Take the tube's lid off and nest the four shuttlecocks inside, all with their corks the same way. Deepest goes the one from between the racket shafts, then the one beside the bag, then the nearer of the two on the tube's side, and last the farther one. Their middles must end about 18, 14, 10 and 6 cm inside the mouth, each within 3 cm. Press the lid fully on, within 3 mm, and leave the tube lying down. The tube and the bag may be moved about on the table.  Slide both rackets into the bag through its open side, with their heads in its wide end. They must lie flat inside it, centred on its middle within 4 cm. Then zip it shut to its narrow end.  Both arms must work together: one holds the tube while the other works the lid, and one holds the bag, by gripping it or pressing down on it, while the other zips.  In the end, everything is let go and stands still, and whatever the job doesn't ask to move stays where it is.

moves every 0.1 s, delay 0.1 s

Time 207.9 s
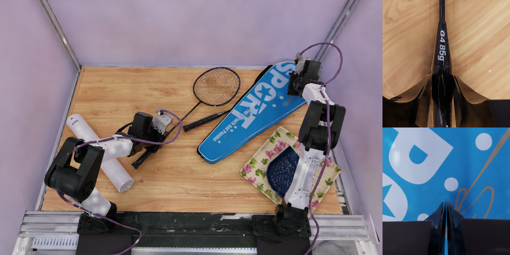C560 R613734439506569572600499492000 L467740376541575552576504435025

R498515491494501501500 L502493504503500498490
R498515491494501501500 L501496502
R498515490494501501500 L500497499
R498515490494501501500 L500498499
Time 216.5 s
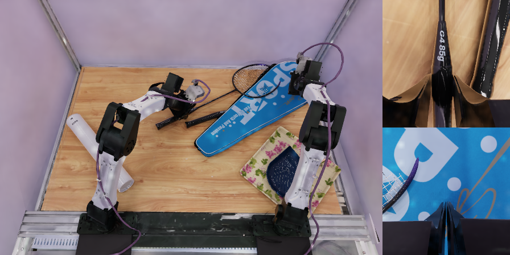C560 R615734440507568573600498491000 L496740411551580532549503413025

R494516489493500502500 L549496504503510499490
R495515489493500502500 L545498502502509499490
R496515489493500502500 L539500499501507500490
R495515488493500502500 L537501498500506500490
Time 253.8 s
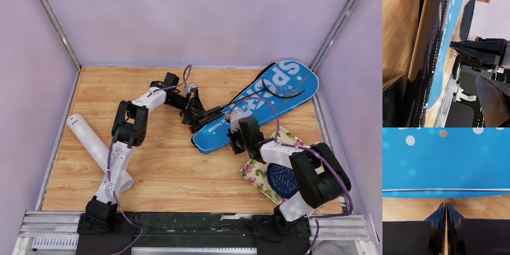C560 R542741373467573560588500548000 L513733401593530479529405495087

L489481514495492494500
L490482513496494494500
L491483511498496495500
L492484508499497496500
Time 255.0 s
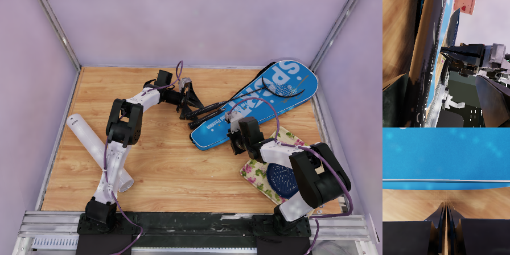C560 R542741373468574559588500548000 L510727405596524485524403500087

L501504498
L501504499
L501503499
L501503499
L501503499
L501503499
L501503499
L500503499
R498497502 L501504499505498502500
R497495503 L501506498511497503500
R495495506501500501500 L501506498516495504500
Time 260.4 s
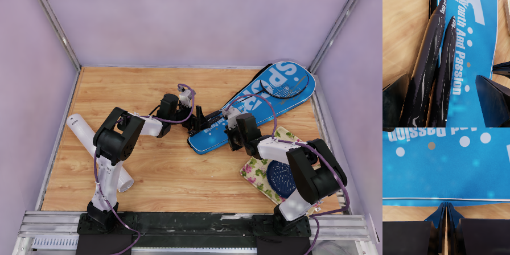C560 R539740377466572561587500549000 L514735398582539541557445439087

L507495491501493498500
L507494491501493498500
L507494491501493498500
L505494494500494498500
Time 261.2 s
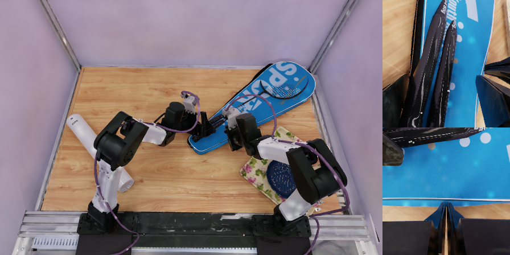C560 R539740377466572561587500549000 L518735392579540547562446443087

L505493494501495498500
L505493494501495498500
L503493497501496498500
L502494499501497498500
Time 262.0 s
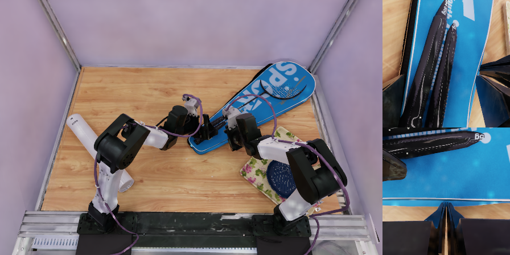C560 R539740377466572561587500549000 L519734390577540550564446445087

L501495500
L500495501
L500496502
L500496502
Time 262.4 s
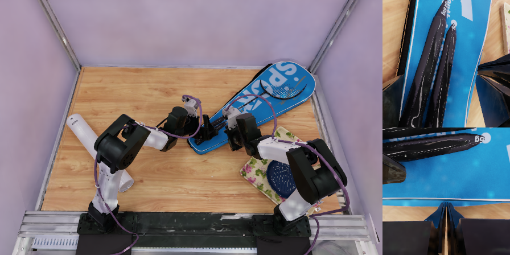C560 R539740377466572561587500549000 L519734389577538551563445446087

L500497502
hold
hold
L499502501
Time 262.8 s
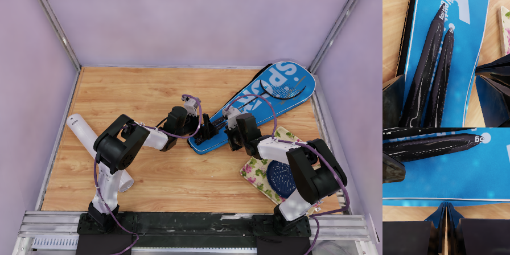C560 R539740377466572561587500549000 L520733390577537552563445445087

L499502501
L499502501
L499502500
L499502501
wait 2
L499502500
L496500504493503499500
L492499507486507498500
L490497509480510496500
L488494512477512494500
L489498507474514494500
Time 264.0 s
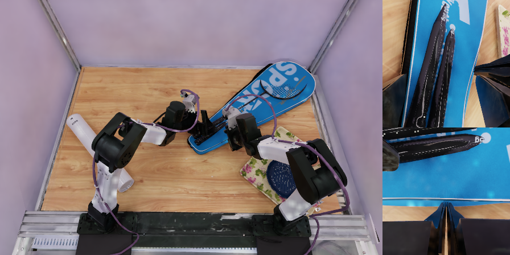C560 R539740377466572561587500549000 L517729394581539545559438448087

L491507499471516495500
L493514492469517495500
L494516488467517495500
L493514486467517494500
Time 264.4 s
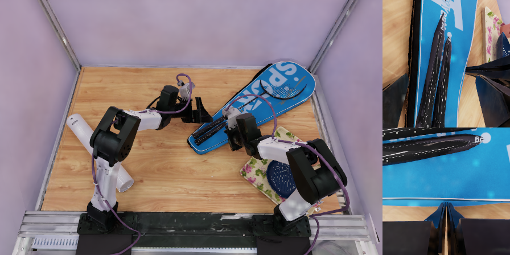C560 R539740377466572561587500549000 L515728398587541527549425455087

L494509488467517493500
L493507487467517493500
L492506487466517493500
L491505486465517492500
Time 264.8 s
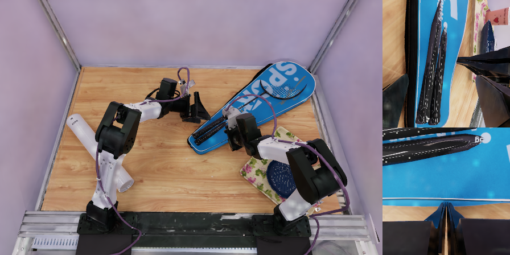C560 R539740377466572561587500549000 L514728398592539506539414468087

L490505485465517492500
L491504482467517492500
L493503479469516493500
L498502473475514495500
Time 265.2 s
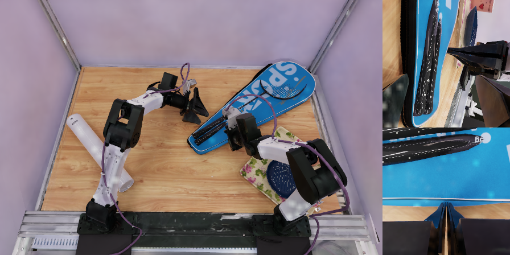C560 R539740377466572561587500549000 L514728399593534489532407482087

L502500470481511496500
L506500468486509497500
L509499471489508496500
L509500474491507496500
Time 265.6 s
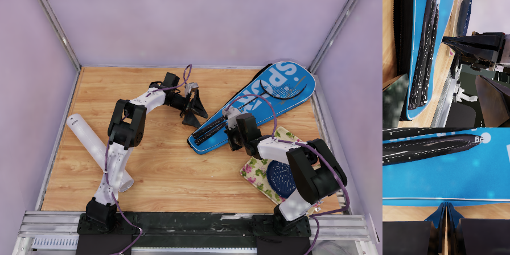C560 R539740377466572561587500549000 L514728395592531478530405491087

L509500474491507497500
L507500477492506497500
L506498479493506497500
L505498480492506497500
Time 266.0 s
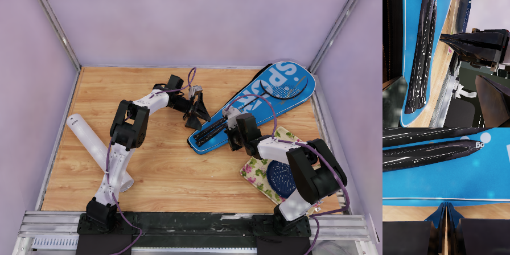C560 R539740377466572561587500549000 L517729391592531475530405491087

L505498480493506497500
L505497479492506497500
L506497479492506497500
L507497478492506497500
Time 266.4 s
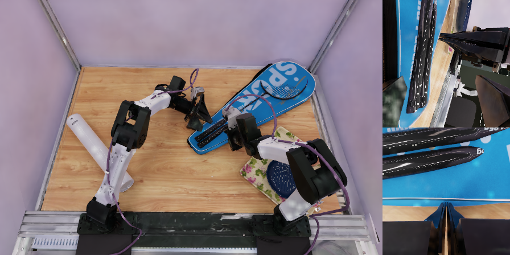C560 R539740377466572561587500549000 L518729390591531473529405490087

L505497480492505497500
L503497482492504497500
L501497484492504497500
L500495487492503497500
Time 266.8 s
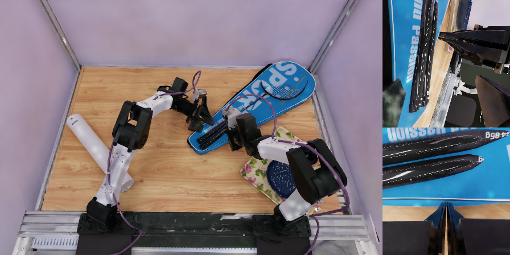C560 R539740377466572561587500549000 L519730388591531471529405490087

L500492489493503497500
L500492489493503497500
L500493489493503497500
L500494490494503498500
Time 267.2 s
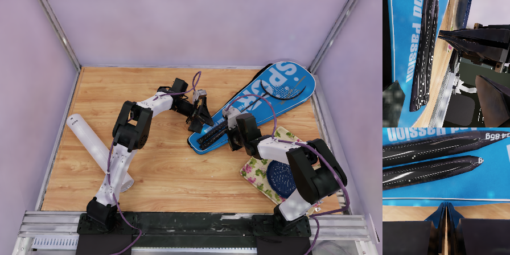C560 R539740377466572561587500549000 L519730387591530470528405491087

L500495492495502498500
L500496493496502499500
R499498501 L501497495497501499500
R499498502 L501499497
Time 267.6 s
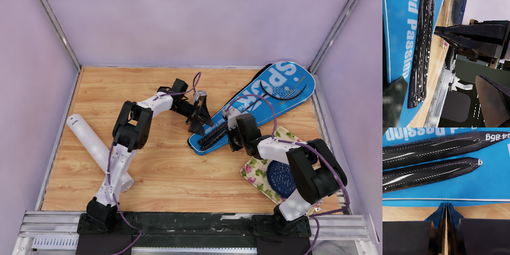C560 R539740376466573560587500549000 L519729385591527468527404494087

R498498502 L501499498
R499498503 L501499498
R499498502 L501499498
R499498503 L501499498
R499498502 L501499498
R499498502 L501499498
R499498502
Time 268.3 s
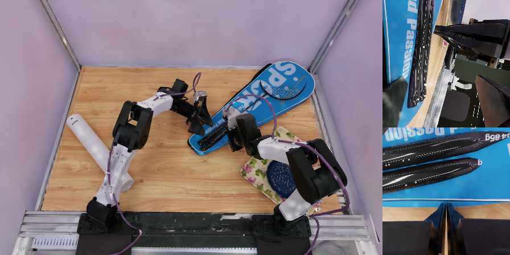C560 R539740376467573560587500549000 L519729385591527467527404495087

R499498502
R499498502
R499498502
R499498502
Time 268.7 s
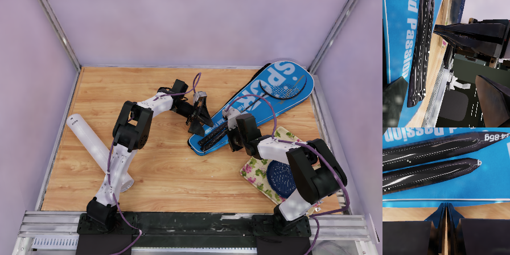C560 R539740376467573560587500549000 L519729385591527467527404496087

R499498502
R499498503
R503498499497501498500 L498504502503502505483
R508499495493501496500 L496509503505503510483
R511499491488502493500 L493513506507504515468
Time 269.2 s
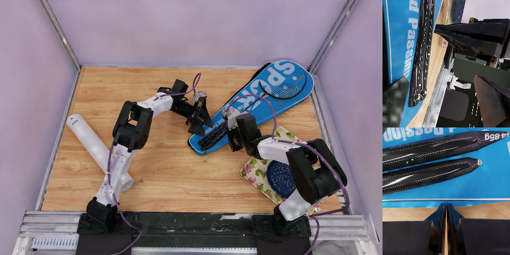C560 R540741376467574559587500549000 L519728384590528466528404495071

R513498488485502492500 L491522507508504518480
R513500487486502493500 L489528506506503517486
R512504485488501494500 L487532504504502516477
R511507485490501495500 L485533505504500515478
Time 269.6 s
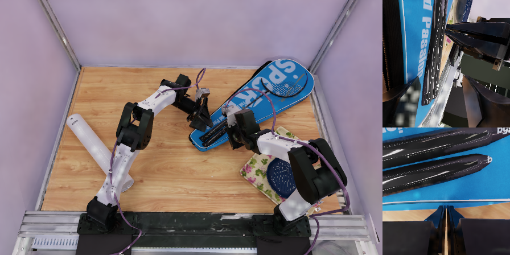C560 R540738376470578555588500548000 L520727385586537464535407488047

R510506487492501496500 L484531508504499514484
R508504490494500497500 L484527511505498512478
R508504491494500497500 L484527513506498512479
R507503491494500497500 L484527515507498511484
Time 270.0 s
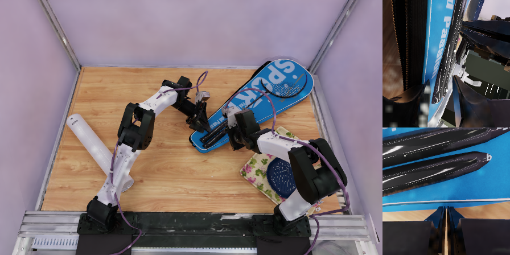C560 R541739375471580553588500548000 L518730384583542463541409488020

R505503492495500497500 L484526515506497511485
R505505490495500497500 L484525516506497511488
R505506490495500498500 L485524515505497511489
R503505492497500498500 L485524515504496511490
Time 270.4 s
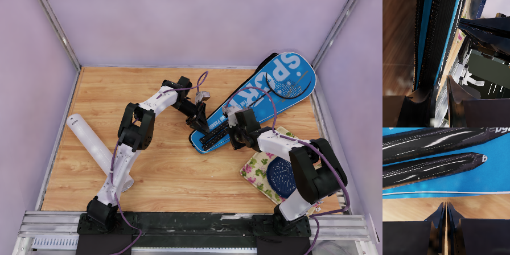C560 R542739374473582551588500547000 L518731384583542463540410486011

R502503496 L485524515504496511490
R501502498 L485524515504496511490
L485524514504496511490
L487523512503497511491
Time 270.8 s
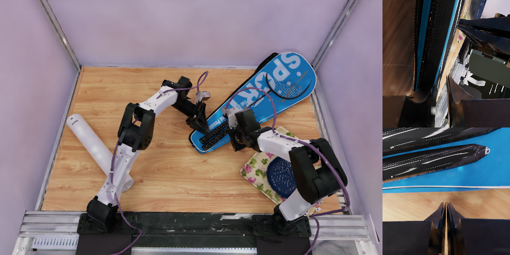C560 R543740373474583549588500547000 L518731384583543463540410485010

L488522511503497511491
L488521510502497510491
L488518507500497510491
L488517506500497510491
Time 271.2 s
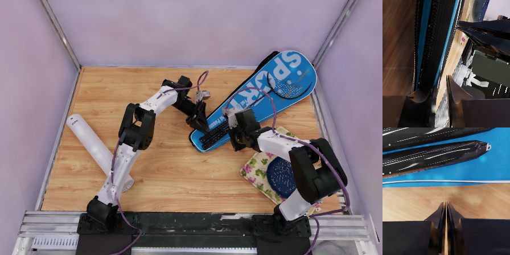C560 R543740373474583549588500547000 L518732385582544464540410483010

L489517505500497510491
L490517503501497510491
L491517502501498510491
R499498502 L492516502501498510491
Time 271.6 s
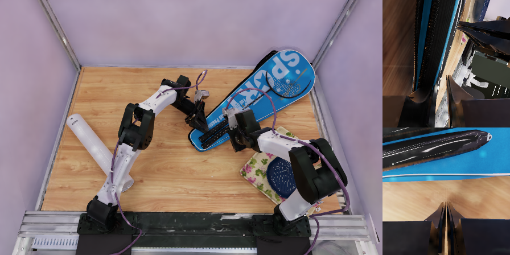C560 R543740372474583549588500547000 L517732386583544465540410483010

R499498502 L492516501501498509491
R499498501 L492516501501498509491
R499499501 L493516501501498509490
L494514501501499508490
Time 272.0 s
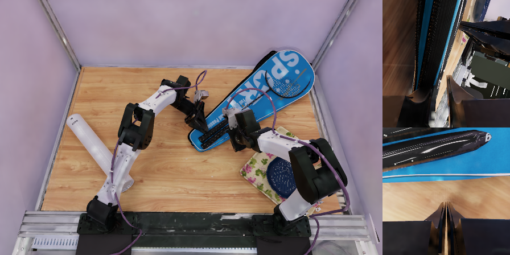C560 R543740373474583549588500547000 L517732386583544465541410485011

L494514502502499508490
L494514501502499508490
L494514502502499508490
L494514502502499508490
L494514502502499508490
L494514502502499508490
L494514502502499508490
L494514502502499508490
L494514502502499508490
L496509499506499510490
L497505497509499512490
L498501495512499513490
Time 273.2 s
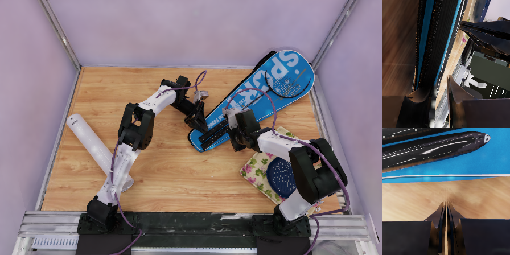C560 R543740373474583549588500547000 L517732386582545465542410485011

L501497495515500514490
L505494494517501513490
L508491493518501513490
L510488492518501512490
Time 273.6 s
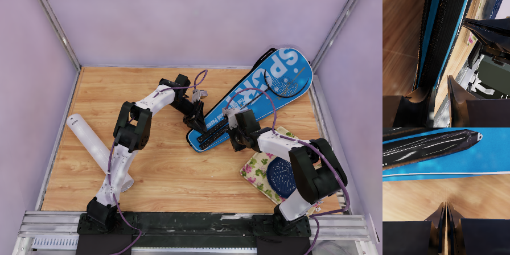C560 R543740373474583549588500547000 L515731385578554470550416479013

L511486491517502511490
L510489492513502507490
L509491493508502504490
L508493493505502502490
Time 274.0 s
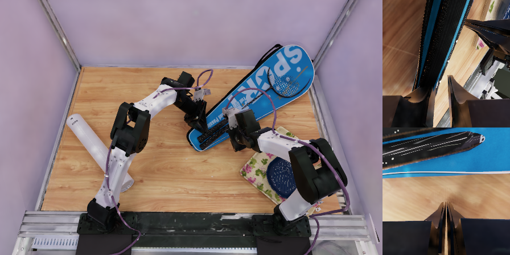C560 R543740373474583549588500547000 L516729384573565478558425469013

L508494493503502501490
L508494493503502501490
L508493493503502501490
L507494494503502500490
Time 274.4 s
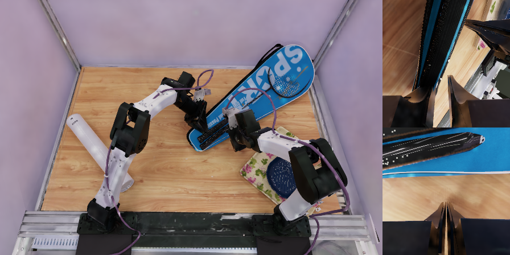C560 R543740373474583550588500547000 L516729384572566479559426468014

L506494495
L504495496
L504496497
L503496497499502497490
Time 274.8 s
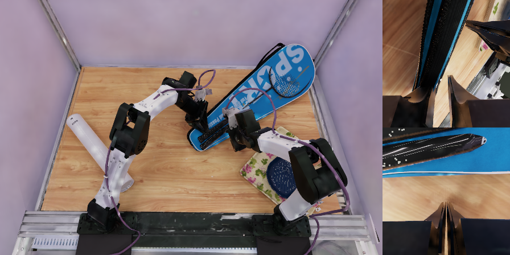C560 R543740373474583550588500547000 L516728383570569481561428466014

L503496497499502497490
L503496497499502497490
L503496497499502497490
L503496497499501498490
L503496497499501498490
L503496497499501498490
L503496497499501498490
L503496498
L503497498
L503497498
L503497498
L502497498
L502497499
L502497500
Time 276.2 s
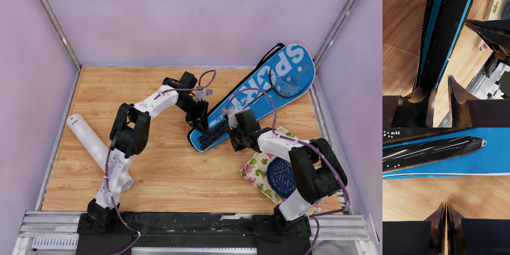C560 R543740373474583550588500547000 L517728383570569481561428466014

L501497501
L501497501
L501498501
L500498502
L500498502
L500498502
L501498502
L501498502
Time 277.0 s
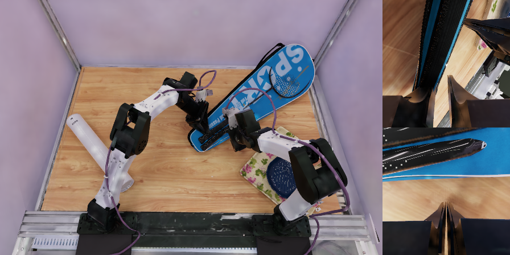C560 R543740373474583550588500547000 L517728382571568480560428466013

L501499502
L501499502
R501499503 L500499497
R501499505 L498499491500499499490
R500499501 L497500485500498499490
R498499497499499500500 L495499480500497499490
R497500494498498500500 L493499479500496500490
R496500490497497499500 L492500478499496499490
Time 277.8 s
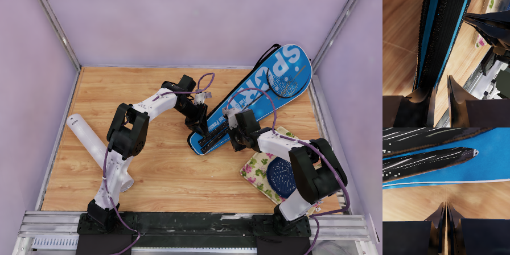C560 R543740373474583550588500547000 L516728378573566480559426468012

R498501486496497498500 L491501478499495499490
R499501483495497498500 L490502477498494499490
R499502482493497497500 L489504477497493498490
R501504483492498496500 L489506478495493497490
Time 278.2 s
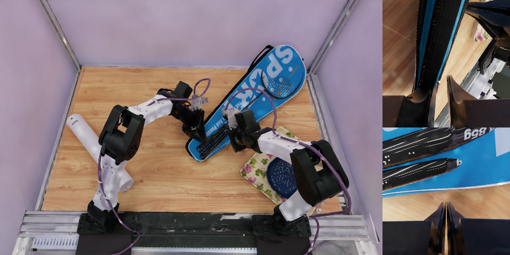C560 R543739371474583548588500548000 L514729371575564482558424473011

R504506485491499495500 L488509478494492497490
R505504489491500495500 L488511478493492496490
R507502495491501495500 L487513475493492497490
R509504497490502495500 L485515475492491497490
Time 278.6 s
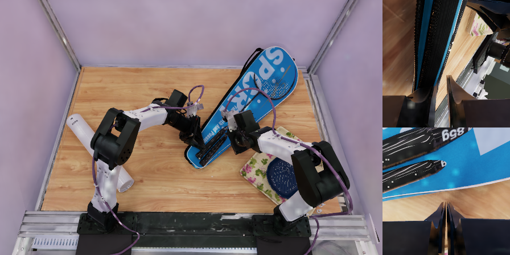C560 R543738368476587544587500549000 L512730365580558483555419480011

R511507498489503494500 L484518476492490497490
R511511497488503494500 L484520476492489498490
R513511499489503494500 L486519475493489499490
R513509501491504495500 L487519474494489501490
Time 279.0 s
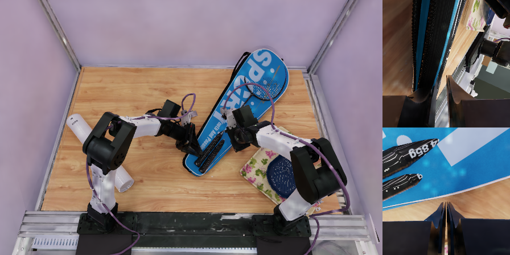C560 R544738369479590539588500548000 L510731359584552485551415488010

R511508502493503496500 L488519474495488502490
R510508502493503496500 L489520473495487503491
R510509501493503497500 L490519473496486505491
R510509501494503497500 L492518473496486506491
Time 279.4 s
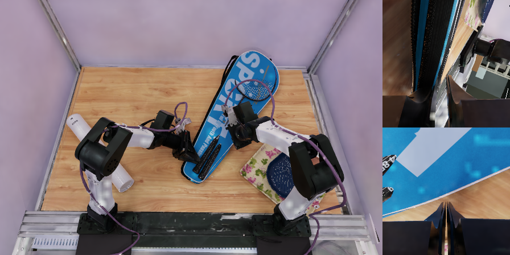C560 R546738371481591537589500545000 L507732352588547491547412495010

R508509502495502497500 L493517473497485507491
R506509504496502498500 L493517473496484507491
R504508508496502498500 L493517474496483507491
R503508511496502498500 L493518475496483507491
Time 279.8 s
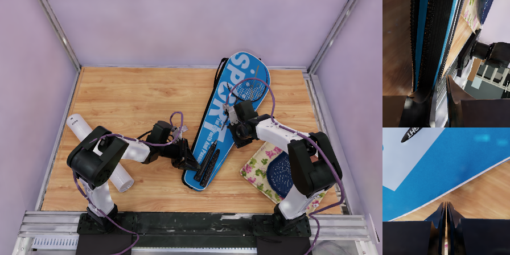C560 R547738372483592535590500544000 L507732345588547500547412499010

R502507515496502499500 L494518477495483507491
R501507517497502499500 L494518479495482507491
R499507518497501499500 L494518480494482507491
R497507519 L494518480494482506492
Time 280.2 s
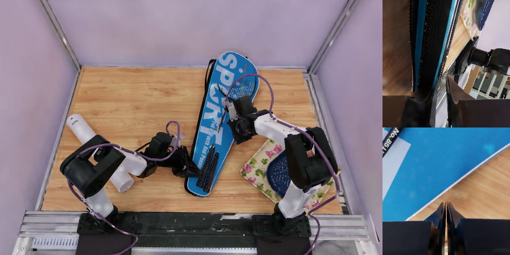C560 R547738377485592535591499542000 L509731339587547512547412505009

R493508517 L493519482494482506492
R491508515497499500500 L493519484493482506492
R488509512497498500500 L493519485493482506492
R485509510497496500500 L492519487493482506492
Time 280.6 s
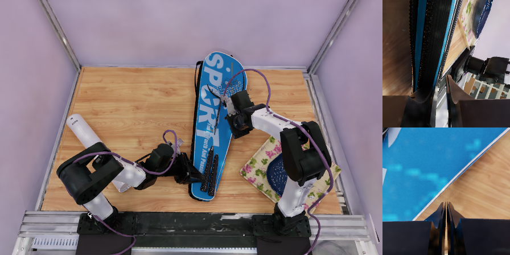C560 R546738382486592535591498542000 L511731335585547522546412510009

R483509508497496500500 L492519488493481506492
R481509505496495500500 L491519489493481506492
R478509504496494500500 L491519492493480506492
R477510504496494500500 L490519493493481506492
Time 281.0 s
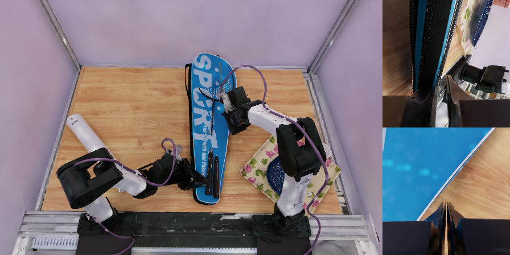C560 R542738386485592536590498543000 L514731332581547534544412517009

R476511504495494500500 L488520496493481506492
R475511504495494500500 L487520498493481505492
R474511504495494500500 L486520500493482505492
R473512504495494500500 L485520501493482505492
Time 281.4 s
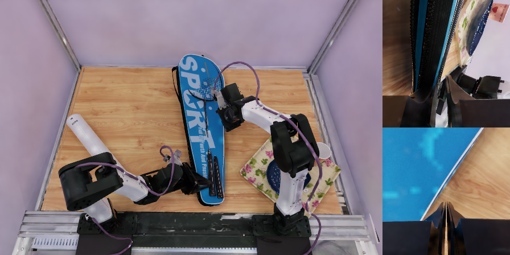C560 R537737390484592536589497546000 L516731331576548543542412522009

R473512503494494500500 L484520503493482505492
R474513503494494500500 L485520505493482505492
R475513502494495500500 L485519507494483505492
R478513499494495500500 L485519507494485505491
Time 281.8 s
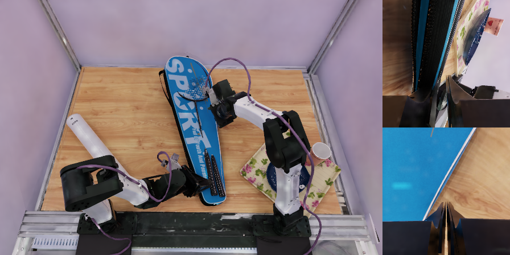C560 R530737394482591536586497550000 L516731331571548552539412528009

R482513497494496499500 L486519507494487505491
R485514496494496499500 L486519507494488505491
R488515495493497499500 L487519507495489505491
R489515495493497499500 L487519506495490505491
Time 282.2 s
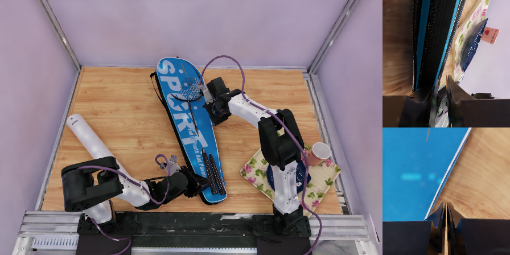C560 R525737397481591536585497553000 L516731332567548556537412532010

R490515495493497499500 L487519506495490505491
R491514494494497499500 L486519505495491505491
R493514492494498499500 L486519504495492505491
R495514491494498499500 L486519503495493505491
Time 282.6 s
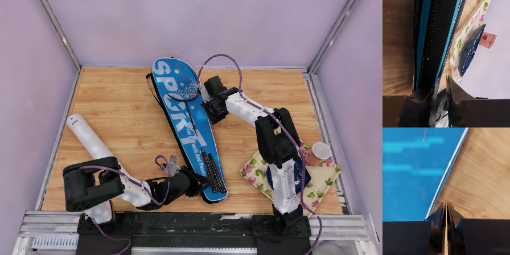C560 R523737398480591535584498554000 L516731333565548559535412533010

R496514491494498499500 L486519502495494505514
R497514492494498499500 L486519502495495505500
R497514492494498499500 L487517502496496506500
R498513492495499499500 L496501502501500501488
